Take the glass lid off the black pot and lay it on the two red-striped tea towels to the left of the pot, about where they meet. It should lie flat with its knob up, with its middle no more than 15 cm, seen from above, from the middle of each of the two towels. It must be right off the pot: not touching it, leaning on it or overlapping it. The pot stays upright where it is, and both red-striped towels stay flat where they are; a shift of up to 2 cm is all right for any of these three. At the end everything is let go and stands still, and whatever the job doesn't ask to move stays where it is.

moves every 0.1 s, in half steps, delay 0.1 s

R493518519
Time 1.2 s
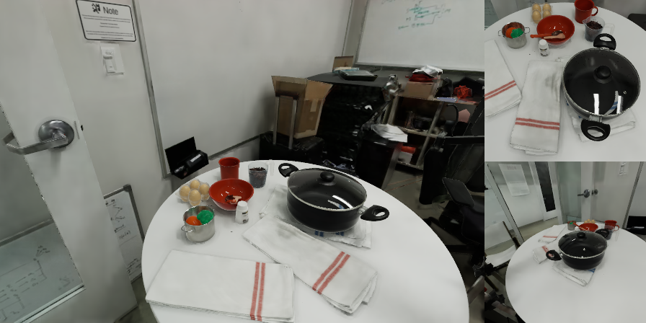C527 R601533348444567548565500576075

R483536540500502500500
R474556556498504498500
R472580568495504495500
R472594566491502492500
R473594564493502493500
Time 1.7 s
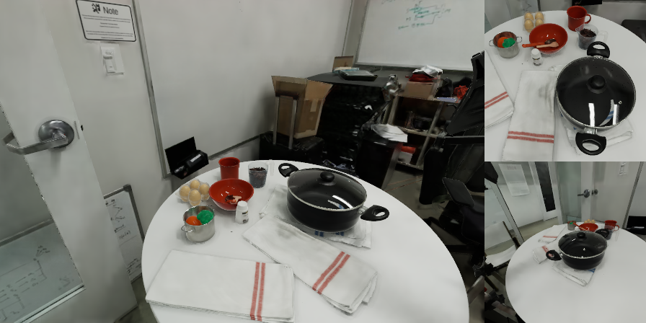C527 R597537357445566551568500573075

R471594562493502493500
R471592562493502495500
R473594564493504495500
R474590567493504495500
R472582566494504497500
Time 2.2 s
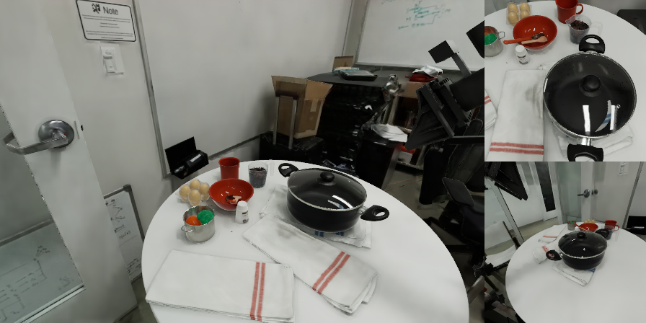C527 R592552369449569552571499570075

R470574570496504497500
R467568571498504500500
R467566573498506500500
R469572572496506499500
R474578571496506497500
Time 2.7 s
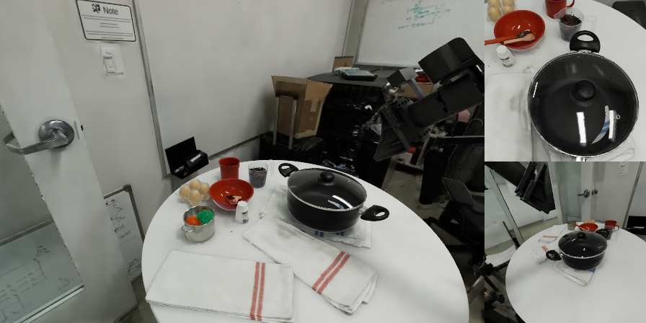C527 R585563382452570553574499568075

R476580569494506497500
R478582567494506497500
R481578562494506497500
R487572553494506497500
R491566543494506497500
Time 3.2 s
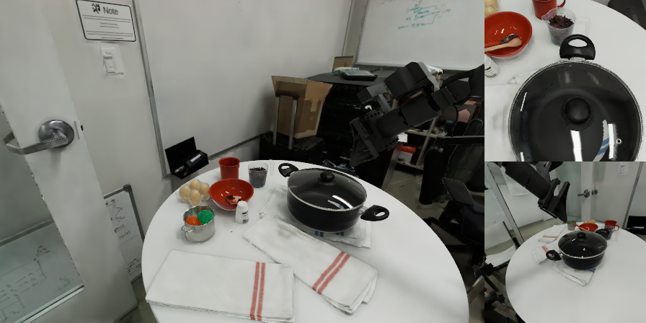C527 R580573394454570554576499565075

R497552528494504497500
R500550524494504497500
R502550521495504495500
R500554522493504495500
R505558519493504495500
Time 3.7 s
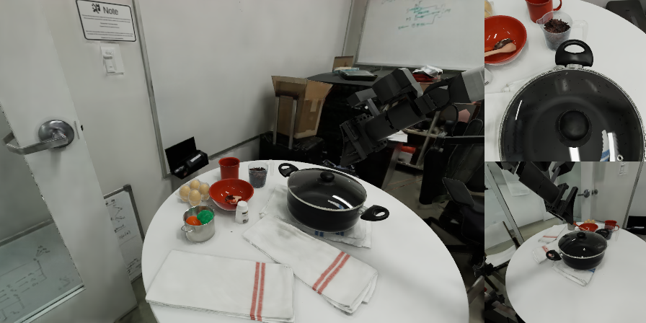C527 R577576399454569555576500565075

R507558517491504494500
R509558516491504494500
R507556516493504495500
R508556512491504494500
R511552508491504494500
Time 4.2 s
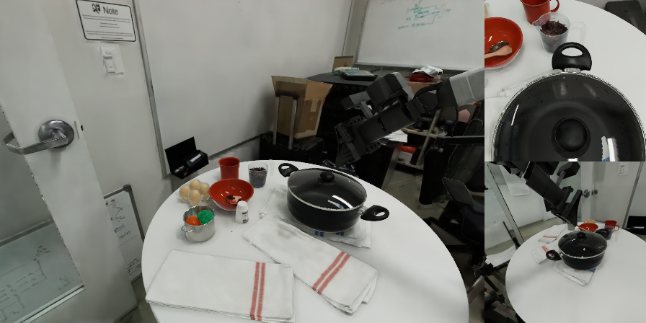C527 R576578402454570555577500564075

R511548504493502495500
R514546502491504494500
R514546500491502494500
R514546500491502494500
R514546500491504494500
R514544498493502495500
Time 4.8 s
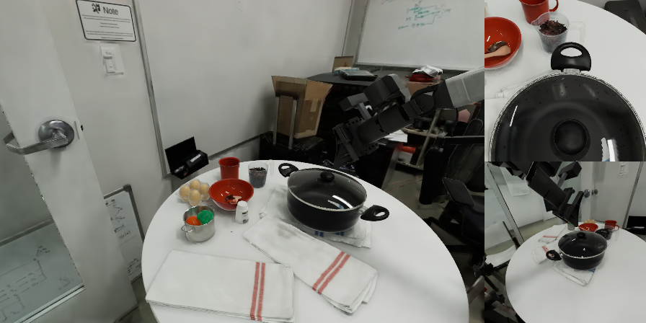C527 R576581403455570555577499564075

R509530495494502497500
R505512497
R501504496
R501504496
R501504496
R501504496
R501504496
R501504496
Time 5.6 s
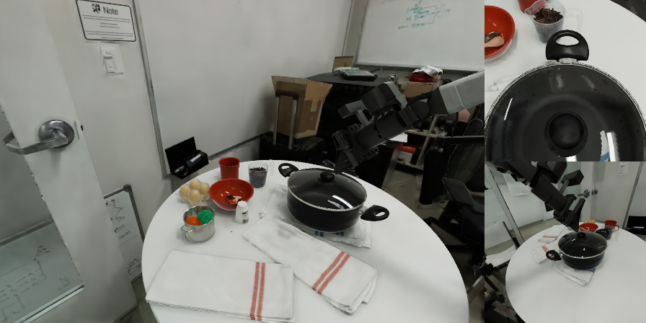C527 R577584403456572554578500563075

R501504496
R501502496
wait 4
R492514511
R486532524
R475552538
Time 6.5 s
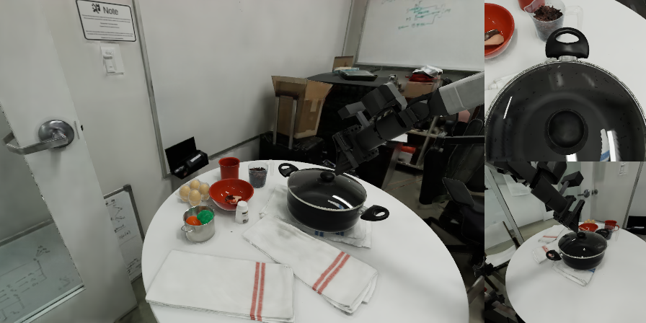C527 R577586403457572554578500563075

R469564551
R466554555
R464538555
R469518547506500503500
R477508541
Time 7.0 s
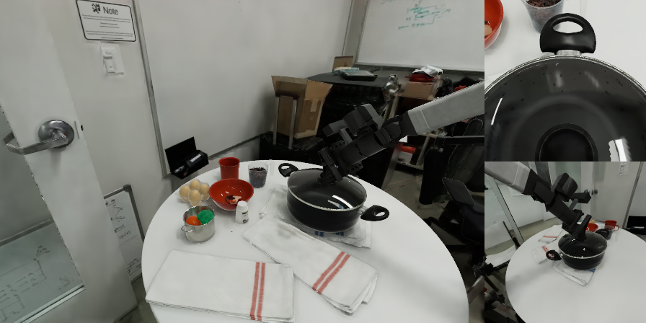C527 R571598411457573553578500563075

R490512523500500500460
R498510512498500500460
R501510504498500498460
R502516498497498495460
R502516498497498495460
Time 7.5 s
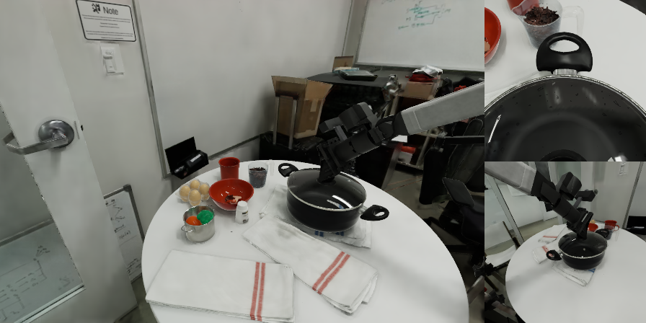C527 R569598414456571555578500562043

R502514500497498495460
R500508502
R497500506
R497490506
R497478504
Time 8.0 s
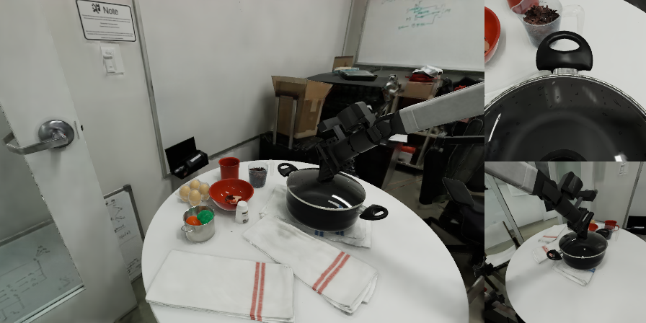C527 R569598414457572554578500562043

R499460504
R499442504
R493420493
R485398483
R484402487506500503490
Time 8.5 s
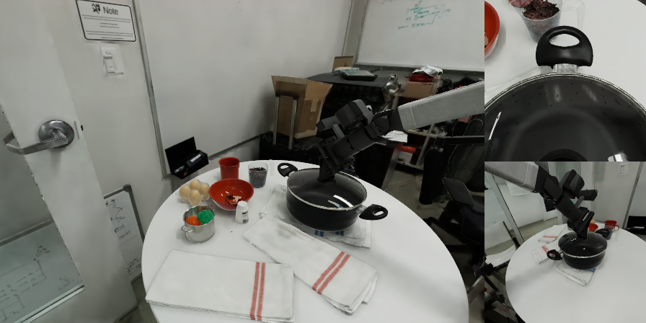C527 R570597414459575552578500562043

R487404492507500505490
R485406493509500506490
R485406493509500506490
R485406493509500506490
R485406493509500506490
R485406495509500508490
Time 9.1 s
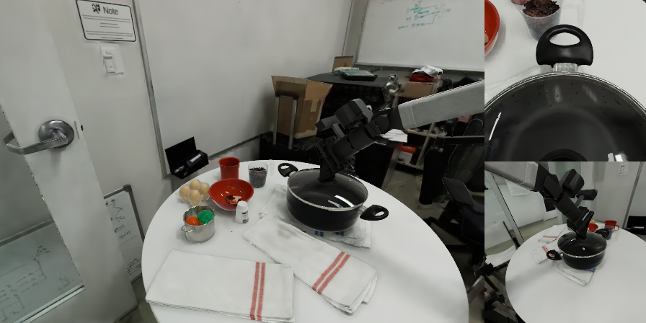C527 R570597412460576551578500562043

R486410500509500508490
R484414511512500512490
R479424525516500515490
R482436533516500515490
R488456532514502513490
